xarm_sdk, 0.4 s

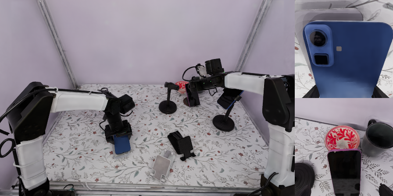R 544 -254 156, 73 20 -66, 26 -97 0, 93. L 249 148 52, -4 -9 -100, 30 -95 7, 72. Camera -174 4 668, 76 3 -64, 2 -100 -2
right.set_servo_cartesian([544.2, -254.1, 156.3, -180.0, -48.8, 15.1])
right.set_gripper_position(840)
left.set_servo_cartesian([248.7, 148.5, 51.5, 176.0, 3.7, 17.0])
left.set_gripper_position(645)

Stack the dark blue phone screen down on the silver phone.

right.set_servo_cartesian([545.9, -257.1, 142.5, -180.3, -47.7, 13.8])
right.set_gripper_position(845)
left.set_servo_cartesian([248.7, 165.3, 38.6, 180.6, 0.6, 18.4])
left.set_gripper_position(501)
